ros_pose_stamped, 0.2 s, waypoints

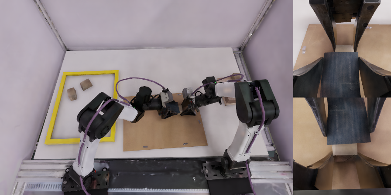R 304 -162 21, -2 88 -47, 100 2 0, 38. L 310 -119 53, 5 -98 -20, -100 -5 -4, 65. Camera -98 30 856, 51 -1 -86, -7 -100 -3
right_pose: {position: {x: 0.3042, y: -0.1615, z: 0.0212}, orientation: {x: -0.600, y: -0.612, z: -0.361, w: 0.368}}
right_gripper: {position: 0.0384}
left_pose: {position: {x: 0.3099, y: -0.1191, z: 0.0528}, orientation: {x: 0.552, y: -0.544, z: 0.468, w: 0.425}}
left_gripper: {position: 0.0650}

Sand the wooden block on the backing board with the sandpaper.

right_pose: {position: {x: 0.3026, y: -0.1604, z: 0.0204}, orientation: {x: -0.603, y: -0.612, z: -0.355, w: 0.368}}
right_gripper: {position: 0.0000}
left_pose: {position: {x: 0.3001, y: -0.1097, z: 0.0310}, orientation: {x: 0.566, y: -0.553, z: 0.437, w: 0.427}}
left_gripper: {position: 0.0239}
